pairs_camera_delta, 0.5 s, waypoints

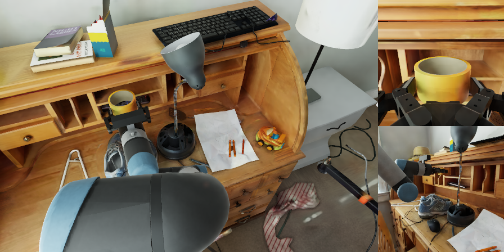R -219 -62 823, -36 -62 69, 93 -28 24, 83. Camera 876, 1 -65 -76

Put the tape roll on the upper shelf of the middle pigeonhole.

position x=-25 y=-57 z=+59 rotation rx=-0.1 ry=-0.1 rz=-0.1 grip=-40
